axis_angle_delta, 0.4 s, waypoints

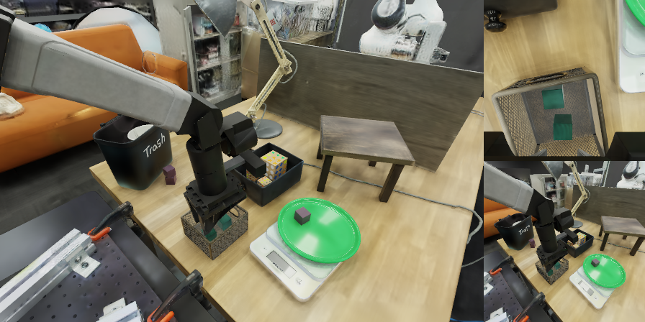R 395 -113 59, 11 -2 -99, -27 -96 -1, 36. Camera 188 -396 473, 62 52 -59, 64 -77 0

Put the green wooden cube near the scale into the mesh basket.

position: 2.0 1.5 6.5; rotation: -0.34 -0.94 -0.01 2.4
